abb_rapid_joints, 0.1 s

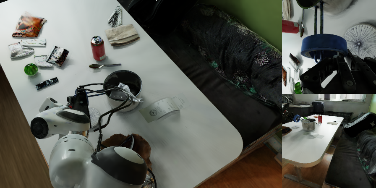R joints 72 62 -43 -90 -16 158 -18, 661 394 74, 63 -27 -72, -76 -2 -65, 14. Camera -25 231 1106, 57 -8 -82, -15 -99 0
MoveAbsJ [71.6,62.4,-42.6,-90.1,-16.1,158.5,-18.1], vmax, fine, tool0;
g_MoveTo 13.7;

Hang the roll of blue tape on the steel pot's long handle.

MoveAbsJ [71.2,62.3,-41.9,-90.7,-15.8,159.0,-18.0], vmax, fine, tool0;
g_MoveTo 0.3;
